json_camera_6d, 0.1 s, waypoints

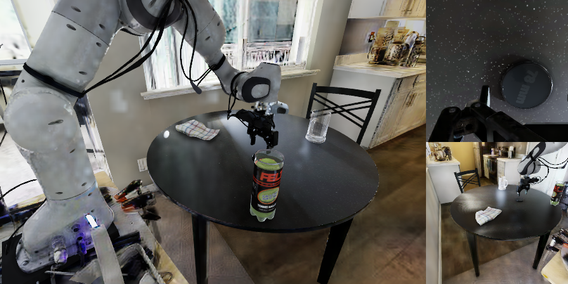R 203 29 882, 1 89 46, -56 -38 74, 87. Camera 503, -1 -88 -47
{"arm": {"position": [0.203, 0.029, 0.882], "rotation": [-0.831, 0.264, -0.490, -0.556, -0.381, 0.739], "gripper": 0.087}}

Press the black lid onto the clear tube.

{"arm": {"position": [0.206, 0.036, 0.897], "rotation": [-0.844, 0.252, -0.474, -0.536, -0.389, 0.749], "gripper": 0.088}}
